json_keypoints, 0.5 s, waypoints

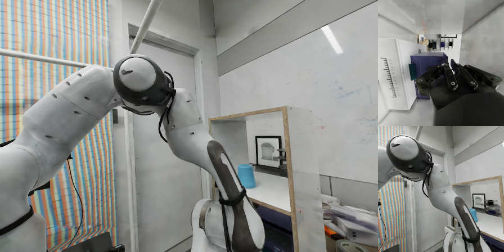R 665 -115 -106, 97 23 -8, 8 1 100, 15. Camera 153 -453 247, 56 83 4, 83 -56 -7
{"arm": {"points": [548.6, -142.3, -95.5, 663.7, -115.2, -122.7, 666.5, -114.7, -88.3]}}

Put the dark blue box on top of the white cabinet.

{"arm": {"points": [562.9, -138.5, -98.5, 678.3, -111.1, -119.4, 680.2, -111.1, -99.2]}}
